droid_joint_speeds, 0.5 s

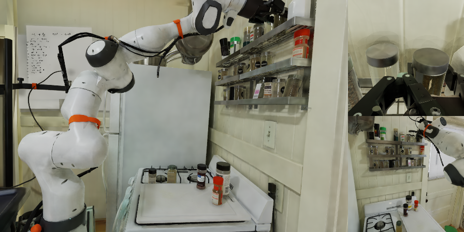R joints -119 -32 76 -76 63 146 151, 703 -172 833, 95 -28 -17, -28 -96 -1, 44. Camera 71 -607 484, 43 90 -7, 90 -43 6

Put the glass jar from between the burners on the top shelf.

[0.01, -0.02, -0.02, -0.02, 0.04, 0.00, -0.02, 0.96]
